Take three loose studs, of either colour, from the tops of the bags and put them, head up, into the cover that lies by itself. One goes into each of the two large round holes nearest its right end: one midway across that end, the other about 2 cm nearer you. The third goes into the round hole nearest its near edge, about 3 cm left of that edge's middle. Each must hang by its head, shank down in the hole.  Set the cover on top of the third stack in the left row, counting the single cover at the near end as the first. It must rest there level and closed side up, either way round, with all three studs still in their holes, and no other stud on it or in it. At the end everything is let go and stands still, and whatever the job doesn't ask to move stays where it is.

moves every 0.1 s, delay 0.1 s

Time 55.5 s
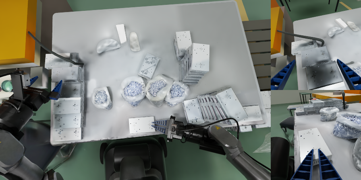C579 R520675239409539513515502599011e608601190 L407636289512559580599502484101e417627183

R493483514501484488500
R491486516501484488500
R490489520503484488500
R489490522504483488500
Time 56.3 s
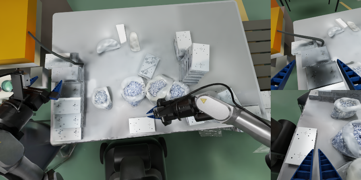C579 R513668253431569478471501596011e603590226 L407636289512559580599502484101e417627183

R488493523506484488500e470500535
R486491524507486488500
R486491522508486488500
R488492521508486488500
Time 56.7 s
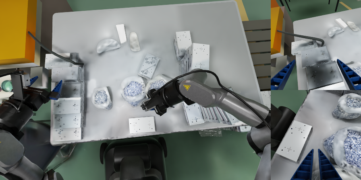C579 R509666261450582472451500587011e591588240 L407636289512559580599502484101e417627183

R488491521508486488500
R488491520509486488500
R488490519510487489500
R489490518511487489500
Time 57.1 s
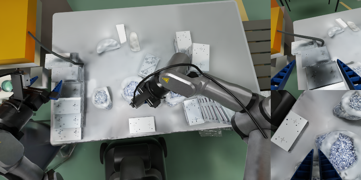C579 R505663269471592475435501576011e578584250 L407636289512559580599502484101e417627183

R490491518512487489500
R489491518512487489500e468475516
R490492517512488490500e469474514
R491493519513488490500
